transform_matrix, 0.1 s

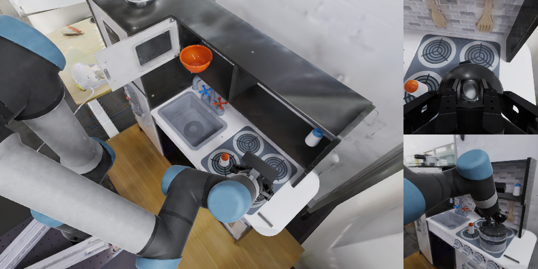R 473 -322 639, 62 8 -78, 11 -99 -2, 29. Camera 176 -404 1313, 35 38 -85, 74 -68 0
matrix: 0.777 0.113 0.619 0.473 0.078 -0.993 0.084 -0.322 0.624 -0.017 -0.781 0.639; gripper: 0.029

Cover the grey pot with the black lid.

matrix: 0.777 0.113 0.619 0.472 0.076 -0.993 0.086 -0.324 0.625 -0.019 -0.781 0.631; gripper: 0.000
